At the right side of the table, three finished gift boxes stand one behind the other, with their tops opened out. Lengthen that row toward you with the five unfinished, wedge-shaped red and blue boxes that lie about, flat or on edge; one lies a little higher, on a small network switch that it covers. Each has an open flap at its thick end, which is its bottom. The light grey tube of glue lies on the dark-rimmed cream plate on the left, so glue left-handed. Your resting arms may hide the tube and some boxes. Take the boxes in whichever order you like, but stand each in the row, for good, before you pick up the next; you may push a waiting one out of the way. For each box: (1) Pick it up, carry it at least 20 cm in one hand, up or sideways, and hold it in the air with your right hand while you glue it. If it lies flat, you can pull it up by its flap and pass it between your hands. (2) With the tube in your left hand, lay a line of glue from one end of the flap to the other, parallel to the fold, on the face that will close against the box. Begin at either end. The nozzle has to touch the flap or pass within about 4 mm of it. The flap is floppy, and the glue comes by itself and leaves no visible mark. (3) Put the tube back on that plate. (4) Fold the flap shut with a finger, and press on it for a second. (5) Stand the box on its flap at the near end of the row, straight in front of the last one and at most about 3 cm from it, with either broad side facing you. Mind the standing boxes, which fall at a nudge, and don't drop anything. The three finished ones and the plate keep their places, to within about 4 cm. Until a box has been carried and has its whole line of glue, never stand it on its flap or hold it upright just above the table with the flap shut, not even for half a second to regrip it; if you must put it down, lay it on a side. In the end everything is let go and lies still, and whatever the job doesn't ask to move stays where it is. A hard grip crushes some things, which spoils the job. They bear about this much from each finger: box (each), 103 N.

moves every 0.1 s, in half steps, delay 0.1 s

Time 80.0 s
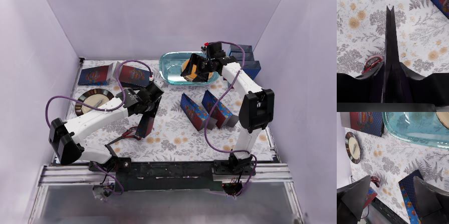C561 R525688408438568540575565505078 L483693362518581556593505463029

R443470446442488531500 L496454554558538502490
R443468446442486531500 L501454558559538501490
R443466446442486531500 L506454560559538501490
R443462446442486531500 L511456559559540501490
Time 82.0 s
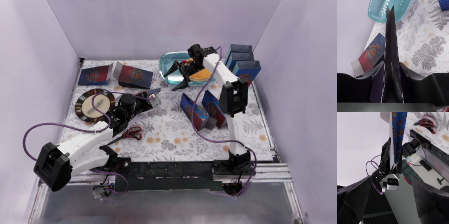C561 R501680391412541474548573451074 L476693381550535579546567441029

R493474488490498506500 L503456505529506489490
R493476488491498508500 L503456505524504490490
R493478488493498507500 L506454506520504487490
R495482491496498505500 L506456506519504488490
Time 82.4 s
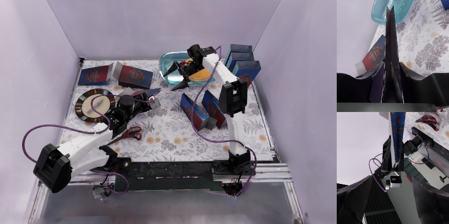C561 R500678390412538472547572449074 L476693381551532580544570444029

R497488495 L508458505518502487490
R501492497 L508458505518502487490
R503496501 L508462505518502487490
L507470503513502490490
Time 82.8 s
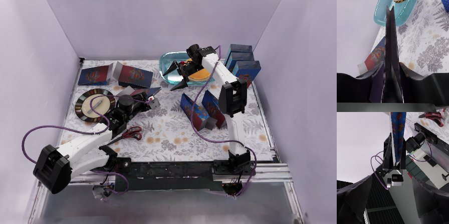C561 R500677389411536471546572448074 L476690381552528581546571446029

L505478504509502492490
L504484502507500496490
L502492503
hold
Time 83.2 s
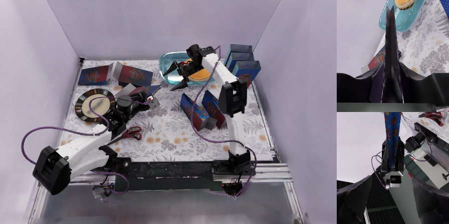C561 R500677389411536471546572448074 L477687381554522581547572449029

hold
L497506499
L497508499
L497508499
L499506498
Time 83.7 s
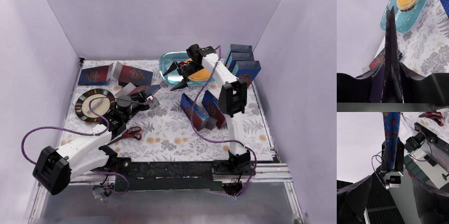C561 R500677389411536471546572448074 L477687381554521581548572449029

L500504500
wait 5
R479506504506500501500
R458510505508502502500
R435518498508502502500
R421528486
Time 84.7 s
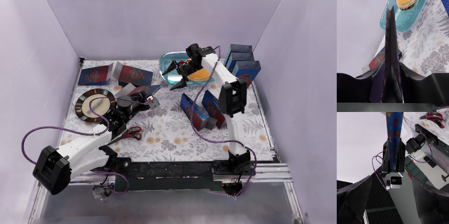C561 R497678390411536472546573449074 L476687382553522582548572449029

R433518483
R444508485506502501500
R457500491507504503500
R461500491504504502500
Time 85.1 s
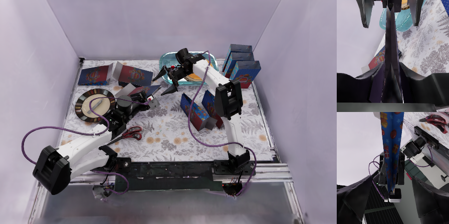C561 R486683386412537470547572450074 L476688382553523581547572449029

R468504489
R472502489
R475502487
R479498489
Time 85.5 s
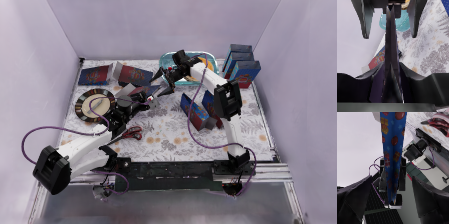C561 R483684385412536471547572449074 L476688382553523581547572449029

R482498490
R483498487503500501500
R482498485
R482498485
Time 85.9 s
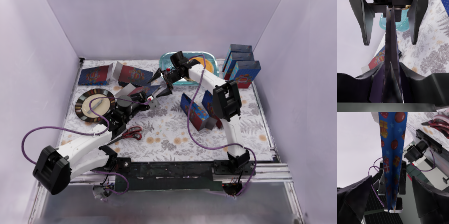C561 R481685384412536471547572449074 L476688382553523581547572449029

R486498490
R491500494
R497500495
R497500495
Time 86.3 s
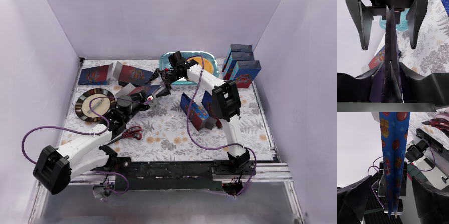C561 R479685383412536470547573450074 L476688382553523581547572449029

R499500494502502499460
R499500494502502499460
R499498494502502499460
R498494497503500501464
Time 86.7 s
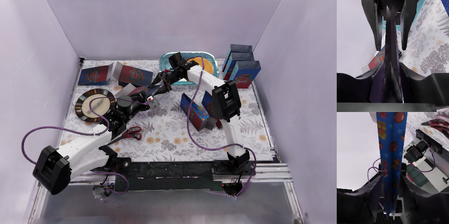C561 R479686383412537471547572449032 L476688382553523581547572449029

R496492498504500502469
R499494498501500502477
R499494498501500502478
R499494498501498502478
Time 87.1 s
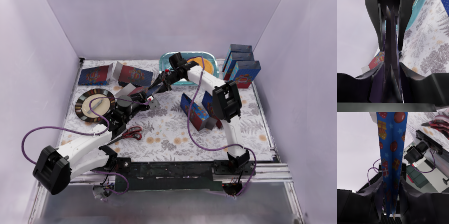C561 R479686383412537471547572449023 L476688382554523581547572449029

R499494498
R499496498
R499496498
R499496498
R499496498
R499496498
R499496498
R499496498
R499496498
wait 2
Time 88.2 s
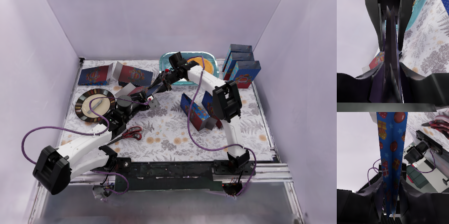C561 R479685383412537472547572449023 L476687382553522582547572449029

hold
hold
L499502498497502499530
L499502498497502499530
L501502497497502499529
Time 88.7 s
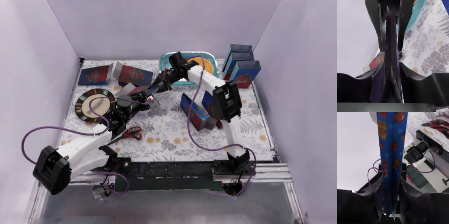C561 R479685383412537472547573450023 L476687382554522582547572449042

hold
R501504502
hold
hold
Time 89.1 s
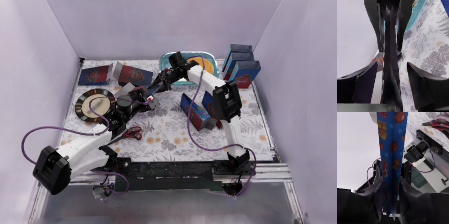C561 R479685383412537471547573450023 L477687382554522581547572449058

L485514479493500504500
R501504502 L470524460489500509500
R501506502 L458518436489500509500
R501508506 L453514423490502506500
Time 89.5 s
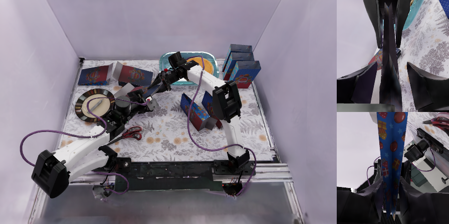C561 R479684382412535470546573450023 L474685377554523581547571448058

R502508508 L460526431488502507500
R501508506 L461532430485506509500
R501508506 L465534428482510509500
R501508506 L470534436482510509500
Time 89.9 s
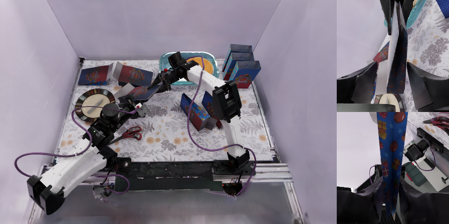C561 R479684382412535470546573450023 L468680368555520581548571449058

R503512505509500499490 L453522466477504505500
R503514505519496500490 L435518498469496503500
R505516504522496501490 L438516510471494502500
R504518507529492501490 L448524515468500501500
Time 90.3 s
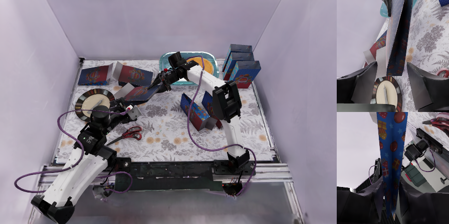C561 R479684382412536470546575453023 L456681365550527582552567447058

R504520510533490503490 L466536517465508500500
R503520512535490504490 L463536523467506499500
R501528513535490504490 L451532530469502496500
R501536513534488502490 L452528529472504493500
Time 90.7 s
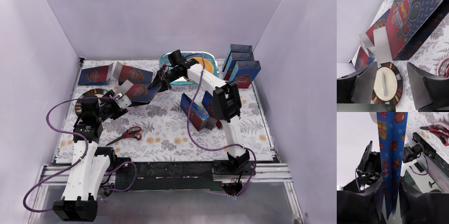C561 R479683382412537471546582466023 L446684369544540581557556441058

R502538515536488501490 L446522534473500491500
R501534513529490501490 L469516522482504494500
R505532511527490502490 L469518522483504492500
R503530512529490501490 L460520522484502489500
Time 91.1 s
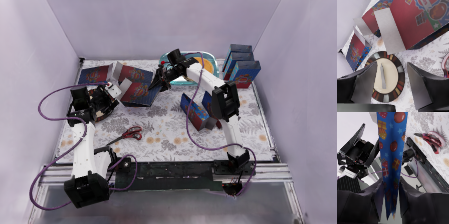C561 R479685383412539472545588482023 L436688375541550576564544436058

R501530513532488502490 L438520533480496487500
R501528513526490500490 L454518528484498489500
R502528511527490502490 L459528525480500487500
R503530512529490501490 L460530522482500485500
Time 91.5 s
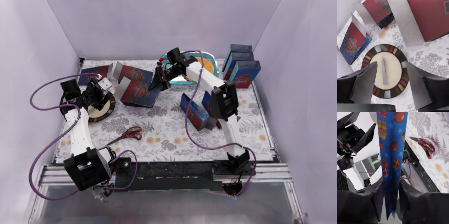C561 R479686384413540472543590495023 L425691381539556573571533437058

R502530511533488501490 L442522531481494484500
R502528511526490500490 L458520523485498488500
R503528512529490501490 L461532521483498484500
R503530512529488501490 L461532521483498484500
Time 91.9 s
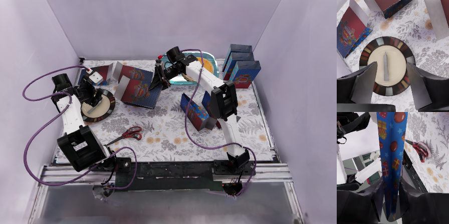C561 R479686385413541473541591508023 L415694385538560570576523440058

R501532513534486502490 L446536531480494482500
R500528512526490500490 L461532521483496484500
R502530511529488501490 L468538520483496484500
R503530512532488502490 L469540522483496484500
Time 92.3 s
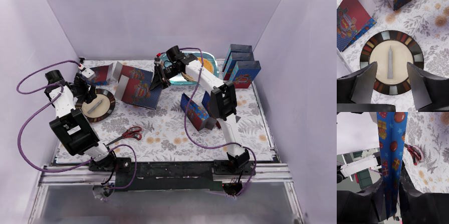C561 R480687386413543474538590522023 L406698390538564567581512443058

R501528513534486502490 L466542528483494484500
R501528513540484504490 L470552521483494484500
R499528514546480502490 L486554508484496486500
R499530514551478503490 L497536502489498490500
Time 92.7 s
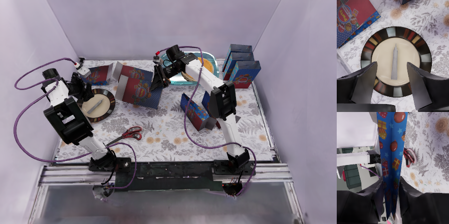C561 R480688387414544476533586538023 L400704395539566564584503445058

R499532514554476504490 L501520502494500494500
R498534513553474502490 L502510499
R498532513553474502490 L502506499
R497528514556474503490 L502506499
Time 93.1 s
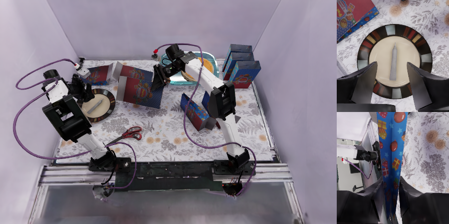C561 R480689389414547477526577558023 L400706395540567563584501446058

R498532513556474503490 L502506499
R498530515556474503490 L502506499
R498526515556472503490 L502506499
R498522515556472503490 L502506499
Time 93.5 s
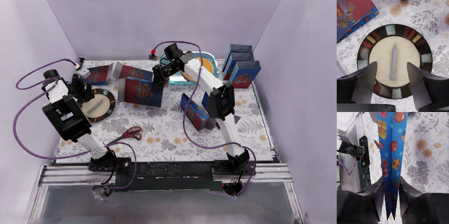C561 R480692391416550479515559580023 L400707395540567562584500446058

R497520518558472502490
R495518519559472504490
R496516521559474504490
R496514521559474504490
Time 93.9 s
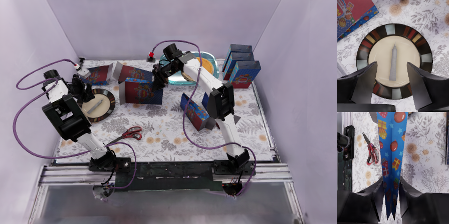C561 R480693393417552481505541591023 L400707395540567562584500446058

R498512523560474503490
R498510523560472503490
R499502522563472503490
R498498520559474504490
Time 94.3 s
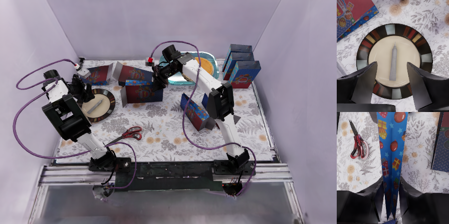C561 R480697396419556483492517598023 L400707395540567562584500446058

R499496517556476503490
R498486515549480503490
R497480514543482504490
R496476509531488504490
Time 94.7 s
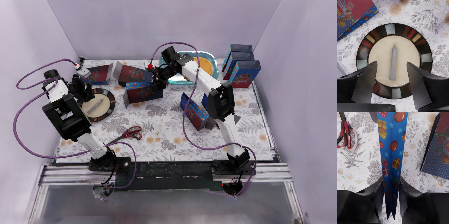C561 R480700397420559486483501598023 L400707395540567562584500446058

R499478506524492504490
R499478503517496504490
R498478501514498503490
R498478501514498503490
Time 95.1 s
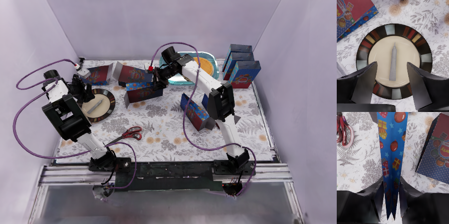C561 R480699398420559486479494598023 L400707395541567562584500445058

R498480501511498503490
R498480501511498503490
R497484502508500502490
R498494501
